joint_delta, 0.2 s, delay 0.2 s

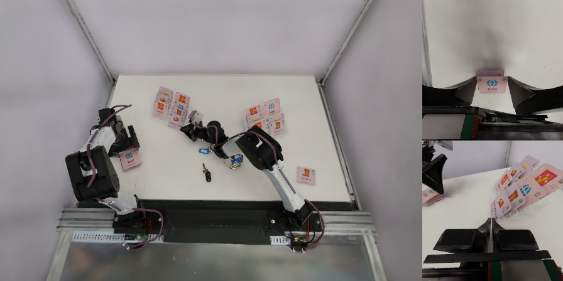R joints 44 140 76 61 -19 -1, 406 162 39, 45 89 -5, 89 -45 2, 0. L joints 18 89 53 -32 -1 -6, 286 399 38, 31 10 -95, 40 -91 3, 78. Camera -179 11 941, 50 2 -87, 2 -100 -1

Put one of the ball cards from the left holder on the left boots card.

R503508502478498499500 L498504498496483510495
